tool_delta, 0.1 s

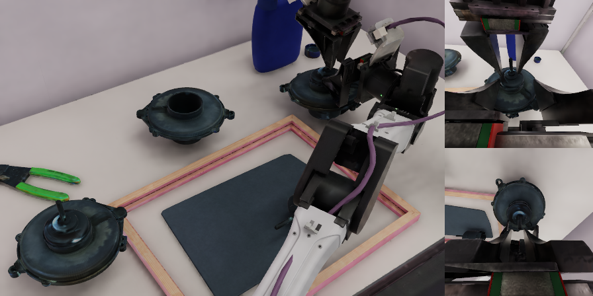R 219 556 863, -11 99 12, 74 0 67, 31. L 243 585 855, -52 0 85, 85 -6 52, 80. Camera 705, 0 68 73, 100 0 0

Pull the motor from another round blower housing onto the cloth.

R497502516499495500499 L461487507501494511478
